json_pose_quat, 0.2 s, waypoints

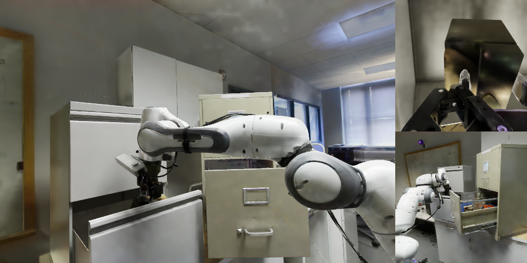R 730 229 318, 28 -2 -96, 95 14 28, 49. Camera 46 514 542, 79 -62 4, -61 -79 -4
{"arm": {"position": [0.730, 0.229, 0.318], "rotation": [0.115, 0.649, 0.747, 0.085], "gripper": 0.049}}

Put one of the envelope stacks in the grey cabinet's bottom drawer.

{"arm": {"position": [0.733, 0.224, 0.272], "rotation": [0.113, 0.657, 0.745, 0.036], "gripper": 0.010}}
